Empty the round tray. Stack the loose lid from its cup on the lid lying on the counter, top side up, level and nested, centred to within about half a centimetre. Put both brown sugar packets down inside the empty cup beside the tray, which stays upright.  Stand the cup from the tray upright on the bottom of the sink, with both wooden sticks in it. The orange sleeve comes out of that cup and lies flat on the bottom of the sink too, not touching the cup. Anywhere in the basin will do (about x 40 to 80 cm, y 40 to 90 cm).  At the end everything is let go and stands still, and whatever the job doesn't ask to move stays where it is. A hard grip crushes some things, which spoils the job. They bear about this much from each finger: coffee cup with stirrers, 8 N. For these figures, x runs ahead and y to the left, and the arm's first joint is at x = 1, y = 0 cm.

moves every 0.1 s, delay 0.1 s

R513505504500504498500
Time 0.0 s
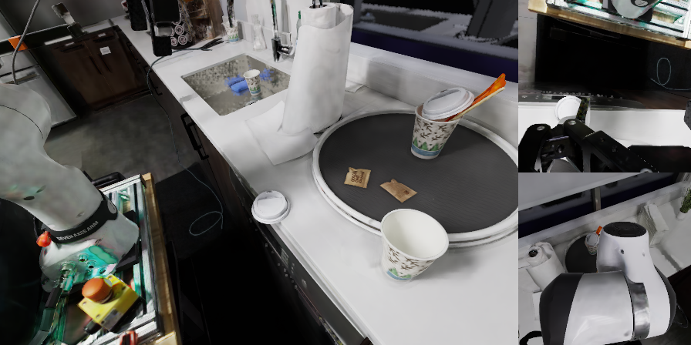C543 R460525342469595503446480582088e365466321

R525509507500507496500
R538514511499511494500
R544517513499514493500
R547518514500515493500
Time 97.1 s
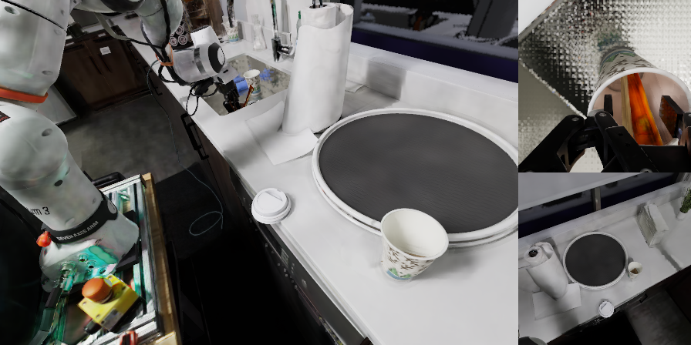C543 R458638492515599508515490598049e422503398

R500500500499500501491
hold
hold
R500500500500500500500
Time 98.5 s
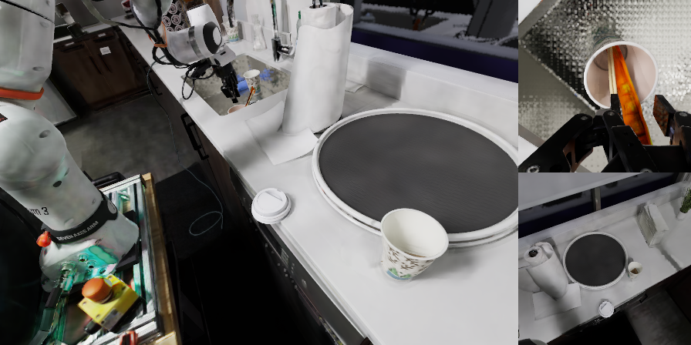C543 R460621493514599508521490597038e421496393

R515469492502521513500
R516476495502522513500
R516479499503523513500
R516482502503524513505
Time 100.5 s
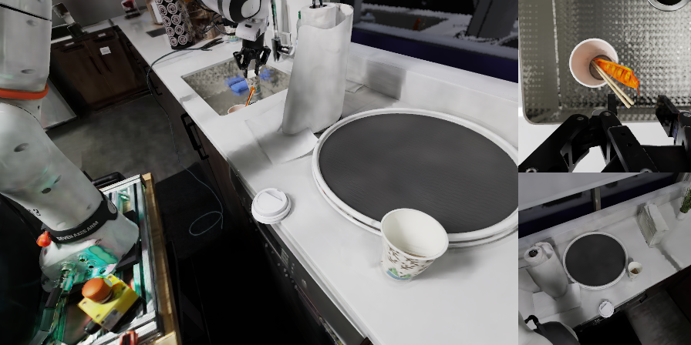C543 R479598488476594523590512542043e432492382

R504505508500504502500
R503505508500504502500
R503505507500503502500
R503505506
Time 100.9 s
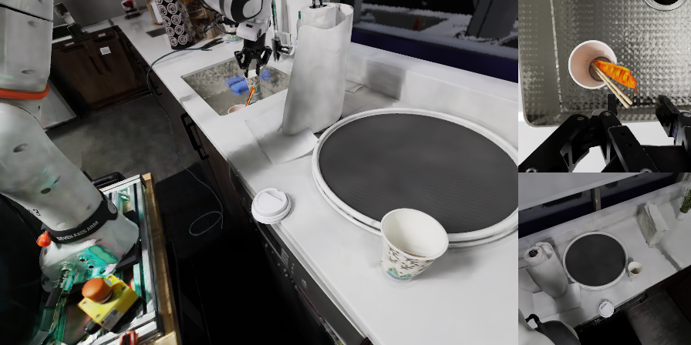C543 R480598489476594524591513540043e432493382

R503504504
R502502503
hold
hold
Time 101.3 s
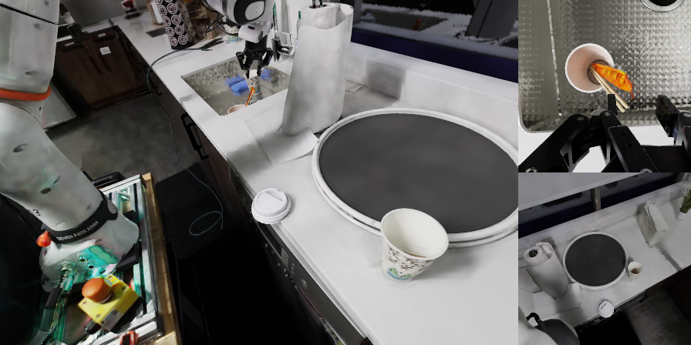C543 R481600490475594524591515539043e433495383

hold
hold
R499500498
R499500498
R499500498
R499500498
R499500498
R499500498
R499500498
R500500498
R500500498
R500500498
R500500498
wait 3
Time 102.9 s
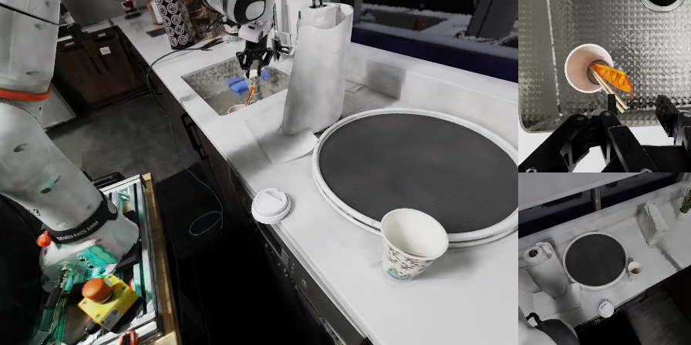C543 R481600490475594524591515539043e433495383

hold
hold
hold
hold
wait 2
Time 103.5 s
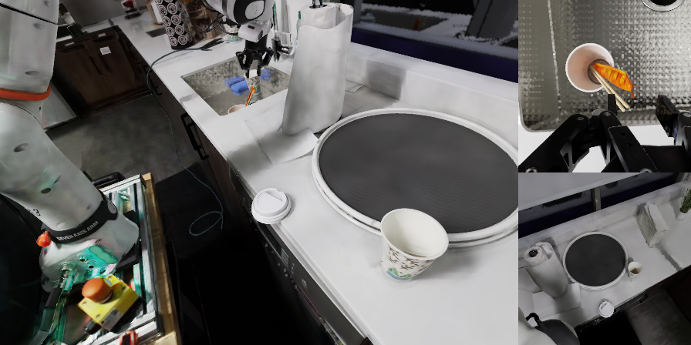C543 R480599490475594524591515539043e433495383

hold
R500504502502497500500
R499507503503493500500
R499510505503490500500
R499513506504488500500
R499518508504490500500
